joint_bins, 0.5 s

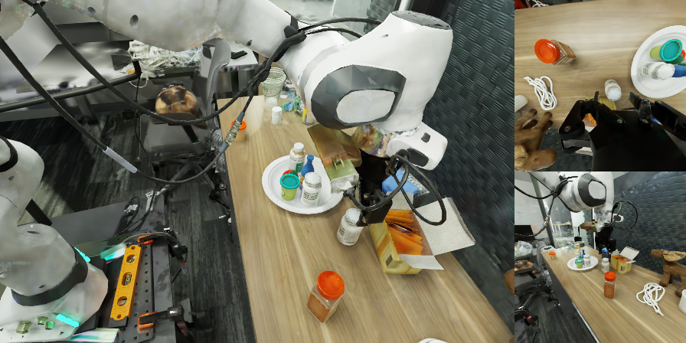R joints -10 15 3 -106 -3 122 4, 619 -81 114, 0 -2 -100, 16 99 -2, 68. Camera 341 -361 549, 19 69 -69, 97 -26 0

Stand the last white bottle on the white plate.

129 128 127 128 128 128 128 211
